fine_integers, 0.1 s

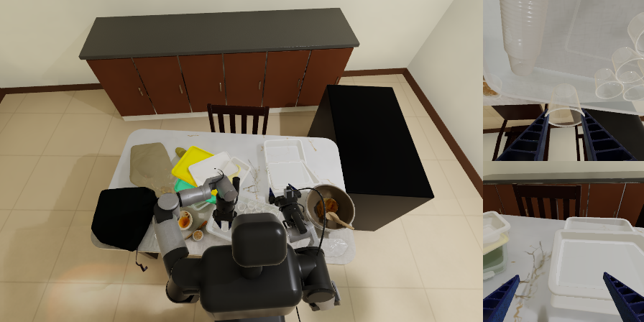R 438 -210 173, 96 16 -25, 16 -99 -2, 103. L 263 94 97, -35 6 -94, -17 -99 -1, 40. Camera -88 31 1330, 52 -4 -85, -7 -100 0
43838,-21042,17295,-23875,-1711,-18510,10340,26305,9411,9679,-30450,2564,5556,4010

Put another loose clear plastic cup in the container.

43838,-21042,17295,-23875,-1711,-18510,10340,26142,9432,8169,-30455,2606,5622,3874
